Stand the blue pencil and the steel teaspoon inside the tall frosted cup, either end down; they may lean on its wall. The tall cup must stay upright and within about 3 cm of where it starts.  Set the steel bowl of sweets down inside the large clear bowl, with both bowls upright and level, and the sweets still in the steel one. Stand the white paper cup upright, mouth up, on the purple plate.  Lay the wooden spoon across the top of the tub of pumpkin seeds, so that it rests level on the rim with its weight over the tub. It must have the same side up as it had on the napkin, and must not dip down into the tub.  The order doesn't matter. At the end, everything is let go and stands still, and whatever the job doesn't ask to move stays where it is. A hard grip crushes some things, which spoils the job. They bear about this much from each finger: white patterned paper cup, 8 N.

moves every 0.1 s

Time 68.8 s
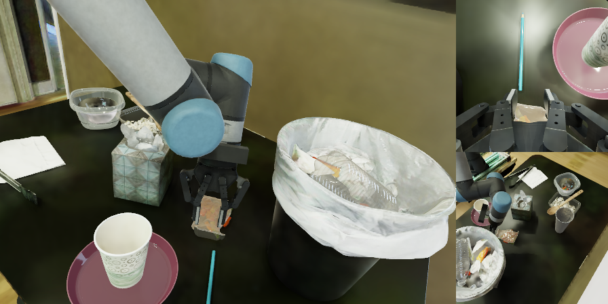C533 R507609345498592462400500504036

R519507461496503500500
R512504476
R508501487
R505500494
R504499497
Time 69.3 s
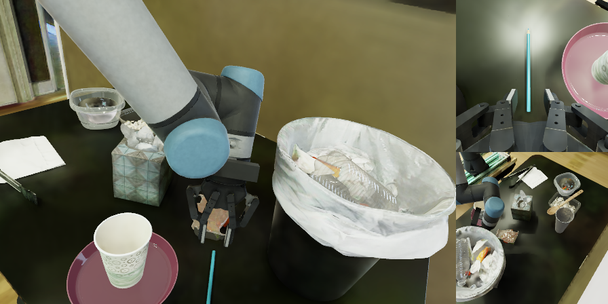C533 R510610337497591460400499506036

R503499499
R502499499
hold
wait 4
R500508502503499500500
R501517502507499500500
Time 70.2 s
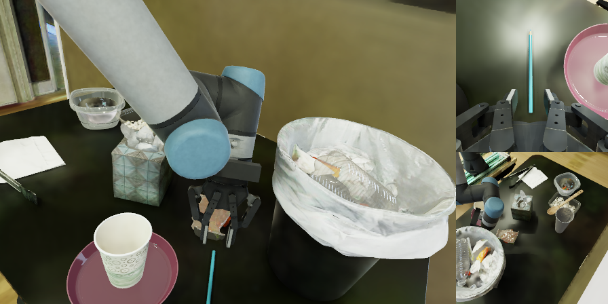C533 R511611337498592460400500506036

R501530503509499500500
R500540503511500500500
R500540502509500500500
R499536502506500500500
R498529501504500500500
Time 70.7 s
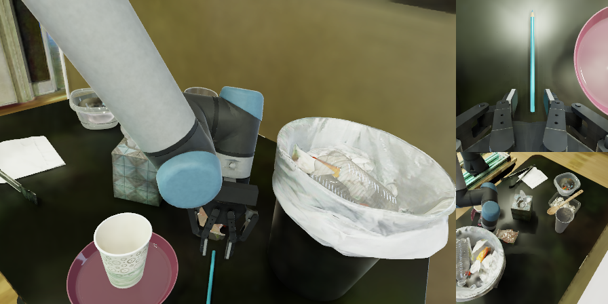C533 R512620338498595468400500505036

R498523501
R498516500
R498511500
R497507500
R497504500
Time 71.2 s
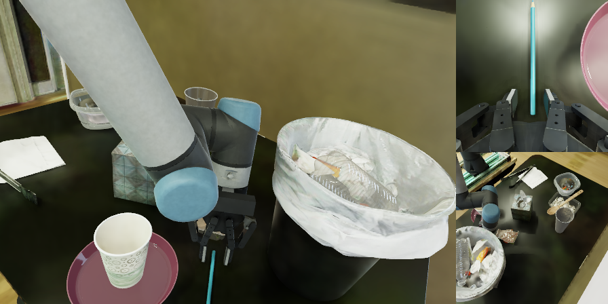C533 R512624338499595469400500505036

R497503500500500501464
R498502500500500501464
R498501500500500501464
hold
R500500500500500500472
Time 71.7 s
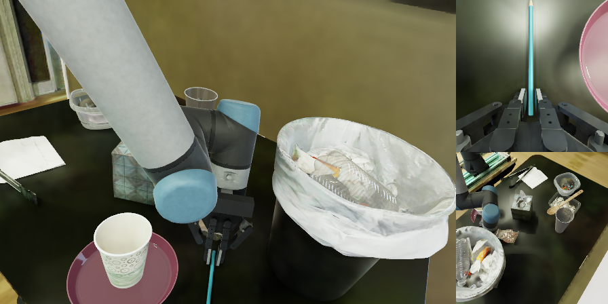C533 R511625338498595469400500505010

R500500500500500500487
R500499500500500500494
R500499500500500500494
R500490500500500500494
R500480500
R495461501500498500494
R491445501500497499494
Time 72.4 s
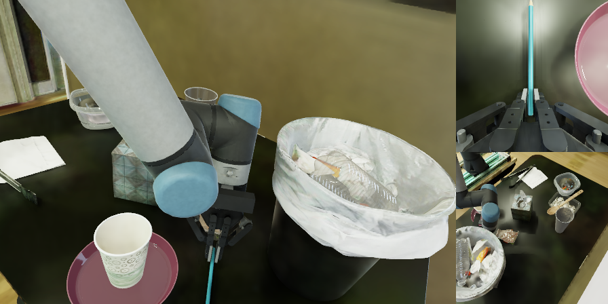C533 R511621338497595469400499505007

R479433505501493499494
R469426509502490499494
R469427527507490499494
R472430543512490500494
R480435562518492500494
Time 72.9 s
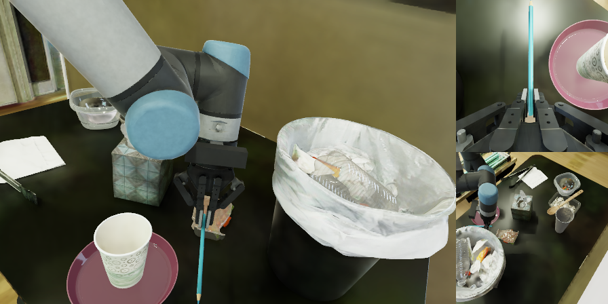C533 R503601343500597474400499497007

R486438576522493501494
R490439585525494501494
R493439591526495501494
R495439593527495501494
R495438594528496502494
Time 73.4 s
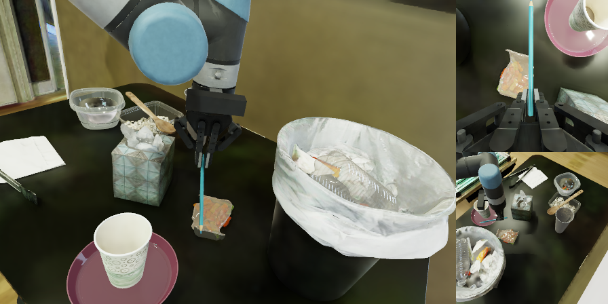C533 R500584367499600499400499490007

R496438595528496502494
R495438595528496502494
R495438595528496502494
R495438595528495503494
R495437594528495503494
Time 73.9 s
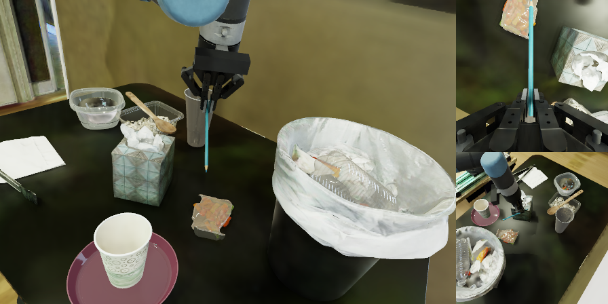C533 R498567395495596528401499486007

R495437594527495503494
R494438594527496504494
R494439594527496504494
R492444596530496505494
R490449599533496506494
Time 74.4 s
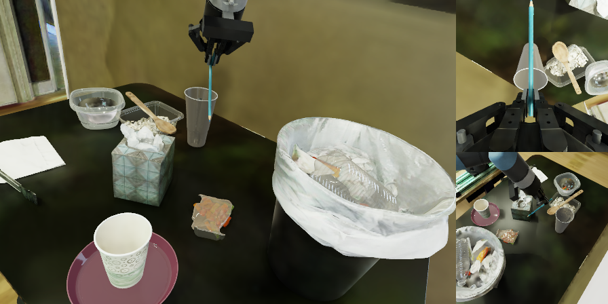C533 R497550423489584554402499482007

R486463595535496507494
R483474591537496507494
R483486575532497506494
R484494560528497505494
R487498539519498504494
